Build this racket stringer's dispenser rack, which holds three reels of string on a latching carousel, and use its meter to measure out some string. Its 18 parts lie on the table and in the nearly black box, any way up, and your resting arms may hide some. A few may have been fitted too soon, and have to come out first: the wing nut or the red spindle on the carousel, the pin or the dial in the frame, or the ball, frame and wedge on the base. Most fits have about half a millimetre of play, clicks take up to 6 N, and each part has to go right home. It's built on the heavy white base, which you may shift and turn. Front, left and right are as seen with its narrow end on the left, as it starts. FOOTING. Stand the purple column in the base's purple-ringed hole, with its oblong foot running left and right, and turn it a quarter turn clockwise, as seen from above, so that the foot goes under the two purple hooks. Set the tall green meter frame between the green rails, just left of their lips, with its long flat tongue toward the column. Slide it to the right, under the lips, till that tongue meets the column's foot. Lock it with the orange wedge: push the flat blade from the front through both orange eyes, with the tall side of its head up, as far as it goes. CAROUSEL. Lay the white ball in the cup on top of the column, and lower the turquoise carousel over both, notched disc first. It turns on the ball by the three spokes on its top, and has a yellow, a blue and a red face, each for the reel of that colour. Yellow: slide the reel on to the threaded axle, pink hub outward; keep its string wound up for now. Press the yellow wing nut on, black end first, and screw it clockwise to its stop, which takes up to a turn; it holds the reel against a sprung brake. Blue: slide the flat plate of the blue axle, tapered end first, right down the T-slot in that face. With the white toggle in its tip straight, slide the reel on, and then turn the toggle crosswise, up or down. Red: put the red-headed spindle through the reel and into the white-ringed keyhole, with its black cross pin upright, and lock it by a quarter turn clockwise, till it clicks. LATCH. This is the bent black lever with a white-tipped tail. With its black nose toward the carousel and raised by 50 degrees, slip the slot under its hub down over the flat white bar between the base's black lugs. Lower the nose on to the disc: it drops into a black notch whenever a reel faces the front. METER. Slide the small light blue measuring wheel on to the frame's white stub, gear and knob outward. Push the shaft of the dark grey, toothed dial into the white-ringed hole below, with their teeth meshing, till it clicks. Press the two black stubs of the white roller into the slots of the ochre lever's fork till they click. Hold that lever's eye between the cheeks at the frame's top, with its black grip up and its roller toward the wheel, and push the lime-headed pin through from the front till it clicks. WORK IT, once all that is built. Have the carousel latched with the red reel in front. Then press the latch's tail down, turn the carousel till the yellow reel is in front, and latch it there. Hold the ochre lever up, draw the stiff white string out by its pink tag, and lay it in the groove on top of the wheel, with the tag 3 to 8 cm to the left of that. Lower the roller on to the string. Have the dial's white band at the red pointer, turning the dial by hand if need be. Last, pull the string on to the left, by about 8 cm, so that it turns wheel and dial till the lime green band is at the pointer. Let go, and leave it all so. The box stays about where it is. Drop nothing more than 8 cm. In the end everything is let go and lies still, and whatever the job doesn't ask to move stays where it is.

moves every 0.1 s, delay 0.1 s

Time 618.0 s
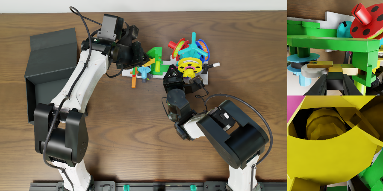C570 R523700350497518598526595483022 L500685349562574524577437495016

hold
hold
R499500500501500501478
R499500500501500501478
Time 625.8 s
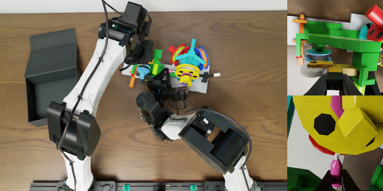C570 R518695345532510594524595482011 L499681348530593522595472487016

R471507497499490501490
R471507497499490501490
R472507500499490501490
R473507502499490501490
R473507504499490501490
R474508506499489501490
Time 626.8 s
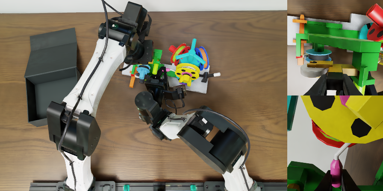C570 R515694346529509595522596484011 L499681348530593522595472487016

R489512502498495498490
R490512502498496498490
R492510502498497498490
R495506501
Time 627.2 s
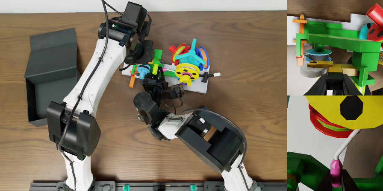C570 R512696347525510596523596484011 L499681348530593522595472487016

R498503500
R501503499
R501502499
R502501499
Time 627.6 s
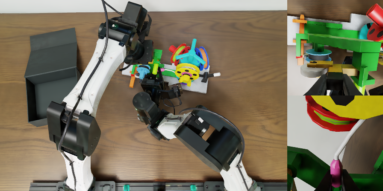C570 R511697347523511597524596484011 L499681348530593522595472487016

R502501499
R502501499
R502501499
R502501500
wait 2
R500498499
R498496497500499501490 L500499501500500501490
R496494496 L500499501500501502490
R495492495502499502490
R494489495502499503490 L501498501501501503490
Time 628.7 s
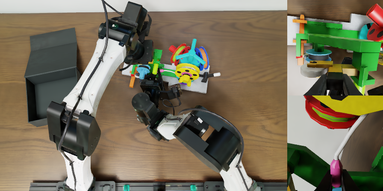C570 R510698347522511597526595483011 L499681348530593522595472487016

R494487495503499503490 L500498501501502503490
R495486495503499502490 L500498501501502504490
R493484494503498503490 L500498501501502503490
R493485494502498502490 L500499501501502503490
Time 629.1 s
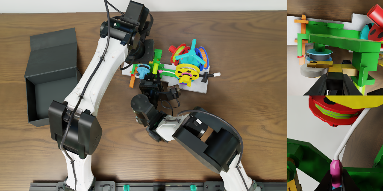C570 R509697346521510597525596484011 L499681348527594522596475487016

R492488494502498501490 L500499501501503503490
R490489493502497501490 L500499501501503503490
R487491493501497501490 L500499501502504503490
R485493493501497500490 L500499501502504504490
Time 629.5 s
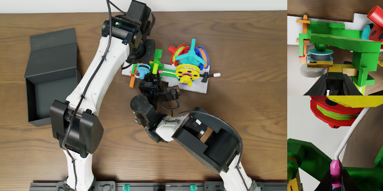C570 R509696345522510597525596485011 L499681348525594522596477487016

R483495493501496500490 L500499501502504504490
R481495493501495501490 L500499501501504504490
R479495494501495501490 L500499501501504503490
R476494494501494501490 L500499501501503502490
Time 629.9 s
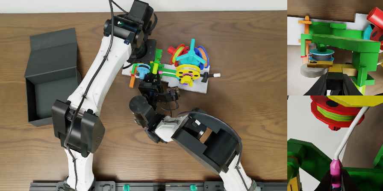C570 R509696345524509597526595484011 L499680348523595523597480486016

R500500500500500500490 L500500500500500500490
R500500500
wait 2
R499500502502499505490 L500499500501502504490
R500499505505498509490 L500498501501503508490
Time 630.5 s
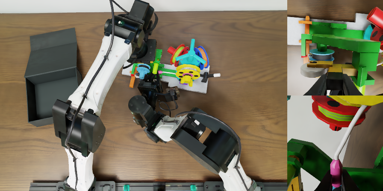C570 R509696345525509596525596485011 L499680348522595522597481486016

R501500508507498513490 L501497501502504511490
R502502509505499516490 L501497501503503513490
R503504509504500519490 L501496501504503514490
R503501508504500517490 L500497501503502510490
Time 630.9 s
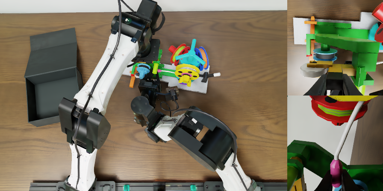C570 R507695346522506597513599491011 L499679348512597523598491484016

R501500507504501516490 L500498501503502508490
R499499506503501514490 L500498500502501507490
R497498505503501515490 L500498500502501507490
R495497505504500515490 L500498500502501507490
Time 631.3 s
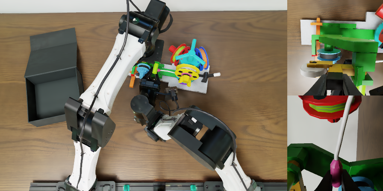C570 R506696347521506598499600494011 L500679348504597525598500482016

R497497505503500513490 L500498500501500505490
R496497505503500512490 L499499500501500504490
R494496504503500512490
R493496504503500512490
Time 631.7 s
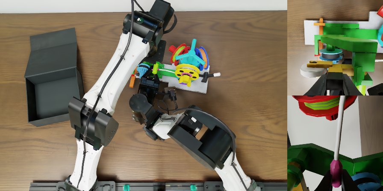C570 R505695348521506598488599497011 L500678348500597526598505482016

R492497503502500511490
R492497501502500511490
R491497501502499508490
R490496500501499506490
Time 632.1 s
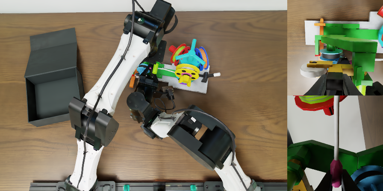C570 R503694349521506598480598498011 L500678348499597526598506482016

R490497501501499504490
R490496500501499503490
R491497500
R491498500500499499490
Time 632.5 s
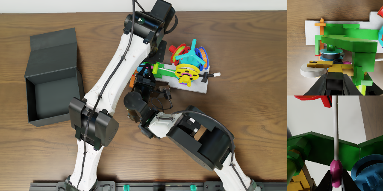C570 R500693349519506598476597499011 L500678348499597526598506482016

R491498501499499496490
R490498500498499493490
R489497500498499491490
R491498500499499491490
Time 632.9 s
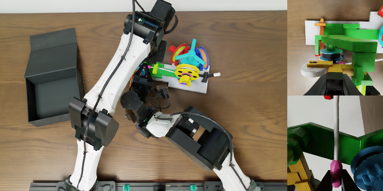C570 R498692349518506598480598498011 L500678348499597526598506482016

R492499500499499491490
R492500501498499490490
R490498501499499490490
R489498501499499490490
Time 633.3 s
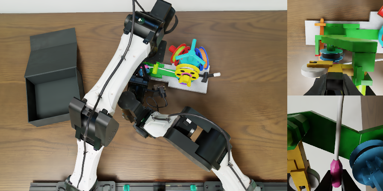C570 R495692349517506598489599496011 L500678348499597526598506482016

R490500500498499490490
R491500501498499491490
R491499501499499493490
R490499502499499493490
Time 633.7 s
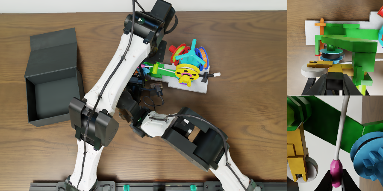C570 R492692349516506598497600494011 L500678348499597526598506482016

R490500501499499493490
R490500501499499493490
R493500501499499495490
R493501501499499496490
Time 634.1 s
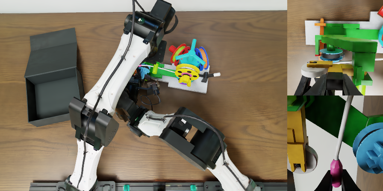C570 R489692350515506599503600494011 L500678348499597526598506482016

R492501502500499496490
R490501503500499495490
R489501503499499495490
R489500503499498495490
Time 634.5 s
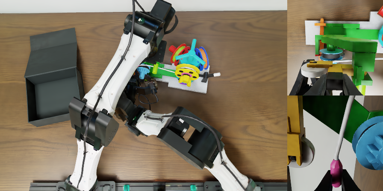C570 R487693351515506599507599493011 L500678348499597526598506482016

R490499502500498495490
R492501502500498496490
R491501502500498496490
R490499503500498497490
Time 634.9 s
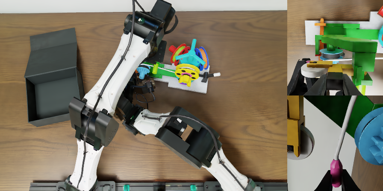C570 R485693351514506599512599492011 L500678348499597526598506482016

R488498503500498496490
R487499503499498496490
R488501503499498495490
R488501503499498496490
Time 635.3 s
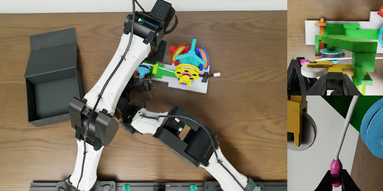C570 R483693352514506599515599492011 L500678348499597526598506482016

R489501503499498495490
R492501502499498497490
R494500501500498498490
R496501500
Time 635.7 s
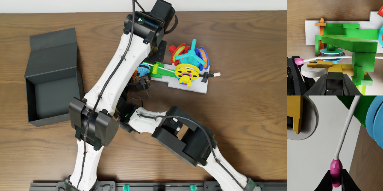C570 R481693353513506599518598492011 L500678348499597526598506482016

R496501500
R496500500
R496500500
R496499500
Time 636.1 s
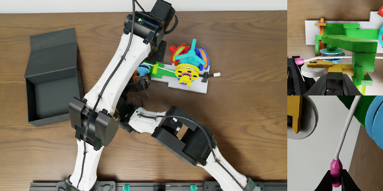C570 R480694353513506599519598492011 L500678348499597526598506482016

R496499500
R497499500
hold
hold
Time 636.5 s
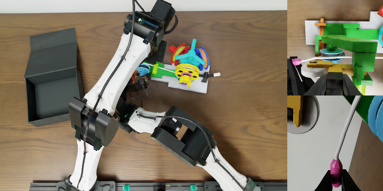C570 R479693353512506599519598492011 L500678348499597526598506482016

hold
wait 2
R501502500
R500505499
R500507498
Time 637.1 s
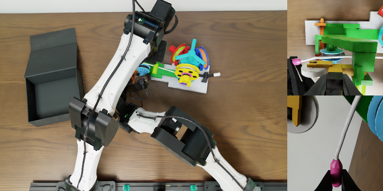C570 R479693353512506599519598492011 L500678348499597526598506482016

R500507497
R501505498
R501502498
R502502499
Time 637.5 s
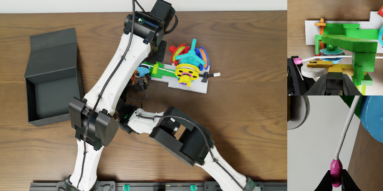C570 R479695353511506599519598492011 L500678348499597526598506482016

R502502499
R502502499
R502502499
R502502499
R502502499
R502502499
R501502499
R501502499
R501502499
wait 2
R501504499
R501506499
R501510499
R502512499
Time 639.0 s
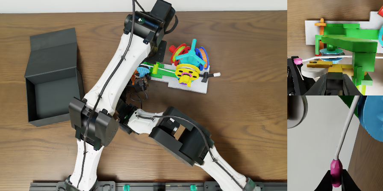C570 R479696353511505599518598493010 L500678348499597526598506482016

R502509499
R502506500
R503504500
R503504500
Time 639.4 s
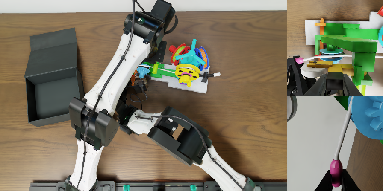C570 R478697352511505599518598493010 L500678348499597526598506482016

R503504500
R503504500
R503504500
R502503500
R502502501
hold
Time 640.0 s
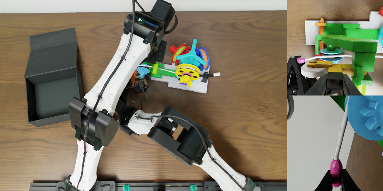C570 R479698352511506599519598492010 L500678348499597526598506482016

hold
hold
L493504498497499492490
L486507495494498484490
L488509493492499477490
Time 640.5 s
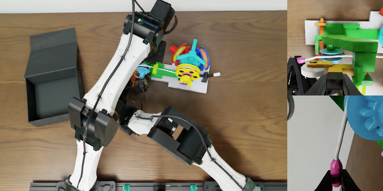C570 R479698352511506599519598492010 L500679348502597526598503482016

L490510493492500476490
L493509494493501476490
L493508494493501477490
L494509493493501477490
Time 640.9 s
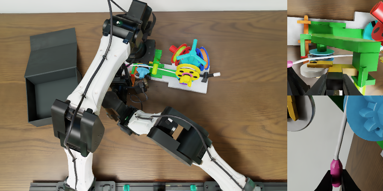C570 R479699352511506599519598492010 L499681348527594521596476484016

L495508493494501477490
L495508491493501476490
L495508490493501476490
L498506492495501484490
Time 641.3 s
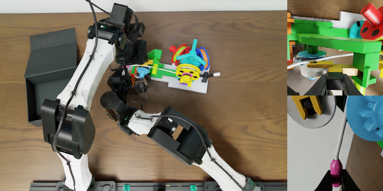C570 R479699352511506599519598492010 L498683348550585517587452486016

L500503494497502492490
L502501497500502498490
L504501500
L504500501501502499490
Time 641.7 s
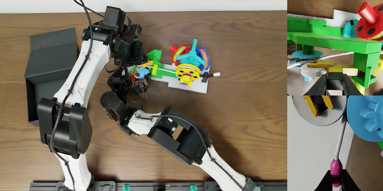C570 R479699352511506599519598492010 L498684348556581515583445487016

L503500502
L502500502
L502501502
L502501502
L502501502
L502501501
L502501501
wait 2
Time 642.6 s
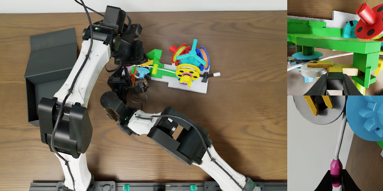C570 R479699352511506599519598492010 L498684348557581515582445486016

hold
L501501500500500500514
L501501500500500500514
L501500500500500500512
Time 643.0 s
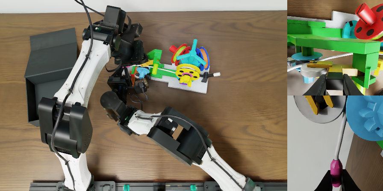C570 R479699352511506599519598492010 L499684349557581515582445485023

L499502498
L499502498
L499503498
L499502498
L499502498
L498502499
L498502499
L498502499
L498502499
L498502499
L499502499
L499502499
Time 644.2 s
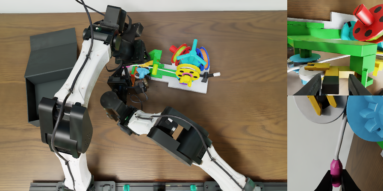C570 R479699352511506599519598492010 L499684349557580515582445484029

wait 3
R497500501
R494501502
R492501503
R491501504
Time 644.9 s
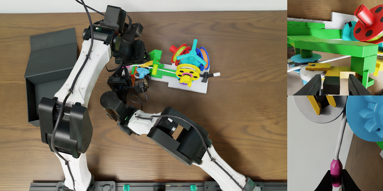C570 R479699352511506599520598492010 L499684349557581515582445485029

R490501504
R488501504
R486501503
R485501503
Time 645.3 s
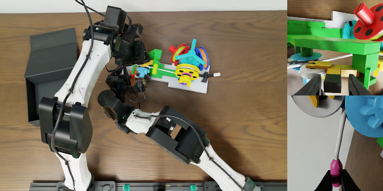C570 R478699353513506599520598491010 L499684348557581515582445485029

R484501502
R484501501
R482500501
R482500500
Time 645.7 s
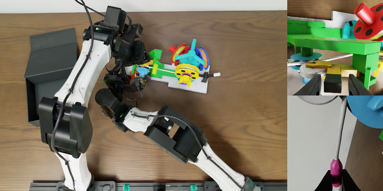C570 R476700355514506599520598491010 L499684348557581515582445485029

R481500500501498502490
R481500500
R481501500
R482501499
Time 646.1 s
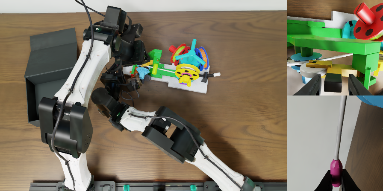C570 R473700355514506599520598491010 L499684348557581515582445485029

R485500499500497502490
R488500498500497502490
R489499498501497502490
R489498498501497502490
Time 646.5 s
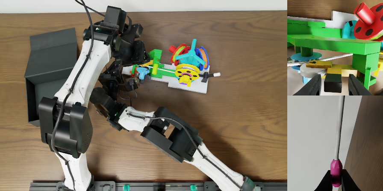C570 R472701356515506599521597491010 L499684348557581515582445485029

R489498498501497502490
R489498498501497502490
R490499498501498502490
R493499499
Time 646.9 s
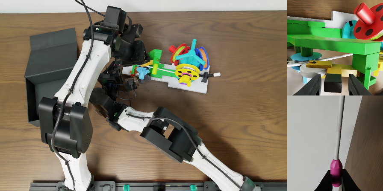C570 R471701355514506599520598491010 L499684348557581515582445485029

R496500500
R498500500
hold
hold
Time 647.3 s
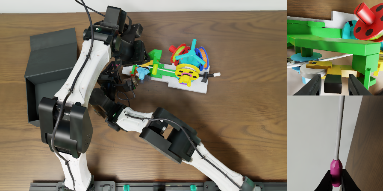C570 R469700355513505599519598492010 L499684348557581515582445485029

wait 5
R497500501
R494501501
R492502501
R493503501
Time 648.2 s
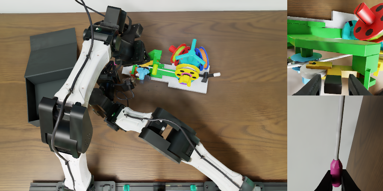C570 R467700355512505599518598493010 L499684348557581515582445485029

R494503502
R495503502
R494502502
R495503501
